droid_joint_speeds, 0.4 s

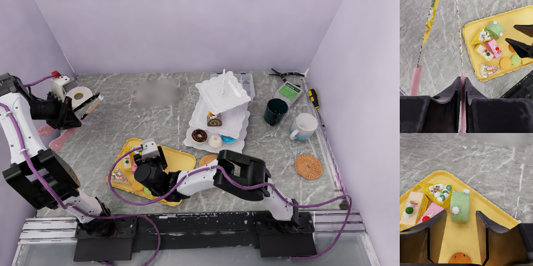R joints 77 125 73 29 55 18, 246 170 84, 92 32 -24, 34 -94 4, 45. L joints 33 89 94 -86 43 63, 279 376 257, 47 -52 -72, -60 -78 17, 5. Camera -192 7 941, 52 -3 -85, -3 -100 2

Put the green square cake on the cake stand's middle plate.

[-0.03, 0.27, 0.03, 0.32, 0.02, 0.03, 0.49, 0.00, 0.00, 0.00, 0.00, 0.00, 0.00, 1.00]
